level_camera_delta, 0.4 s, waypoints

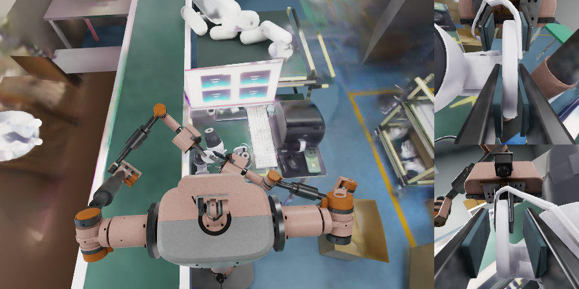R -43 1048 545, -86 -10 49, 42 38 82, 28. L -88 1058 560, 71 44 -55, -42 -36 -83, 8. Camera 1309, -2 87 50, 100 3 0

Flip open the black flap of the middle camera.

R540528474498512492499 L500500500500500500492
